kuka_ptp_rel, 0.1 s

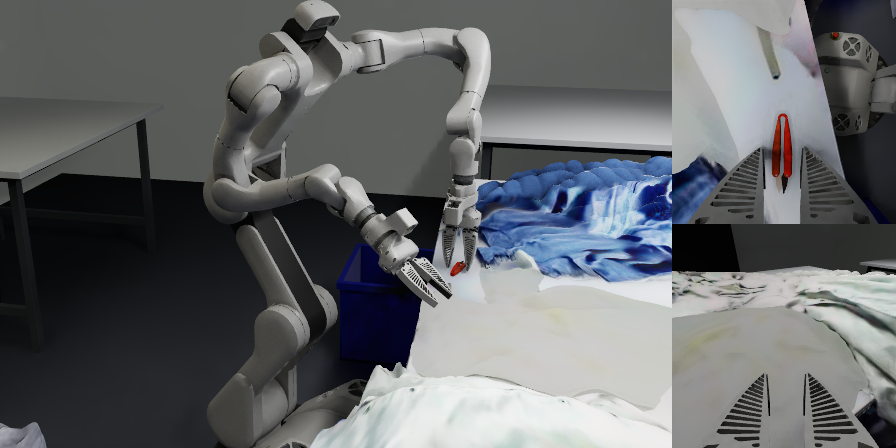R joints -82 4 -9 -142 2 -52 -19, 497 -220 112, 84 -14 -53, -17 -99 0, 47. L joints -52 43 134 -121 -69 55 -7, 372 185 18, 0 0 -100, -99 -11 0, 48. Base. Camera 1153 -1718 878, -50 80 -34, 85 53 0

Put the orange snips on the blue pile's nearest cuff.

R: GRIP(48.4)
L: GRIP(11.7)
